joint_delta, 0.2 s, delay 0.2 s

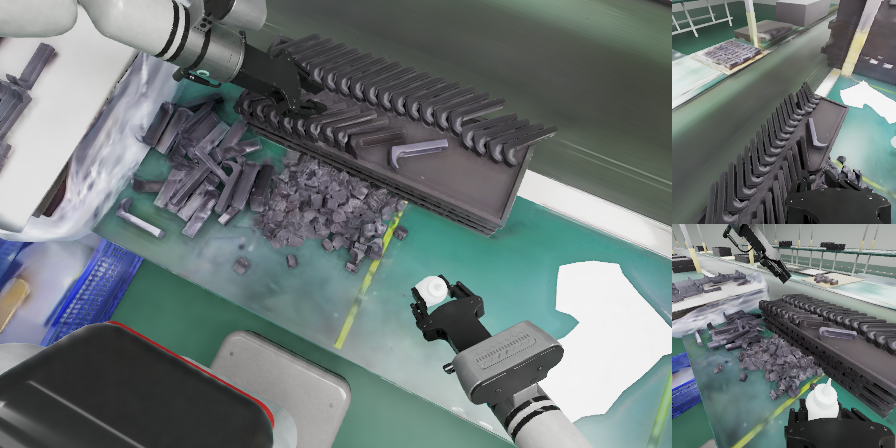R joints -11 68 -101 -121 -89 -43 138, 297 -184 154, 49 59 -64, 78 -62 2, 37. L joints -53 -65 114 91 89 59 -172, 449 78 247, 38 -55 -74, -82 -57 0, 27. Camera 176 -93 763, 24 12 -96, 45 -89 0

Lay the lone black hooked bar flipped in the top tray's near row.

R411580488591559483286488 L500500500500500500500501
